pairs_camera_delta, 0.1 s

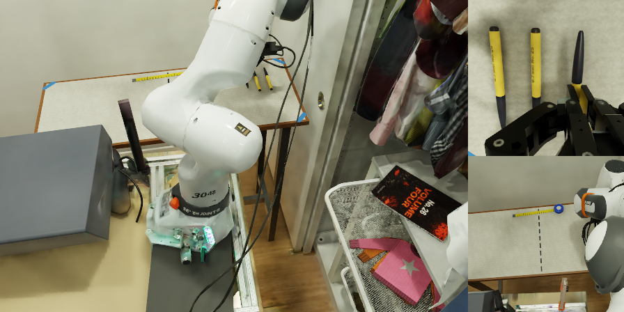R 40 -295 1489, -1 66 76, -99 12 -11, 10. Camera 932, 0 -65 -76

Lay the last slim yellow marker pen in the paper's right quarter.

position x=+0 y=+6 z=+7 rotation rx=+0.0 ry=+0.0 rz=-0.2 grip=-10
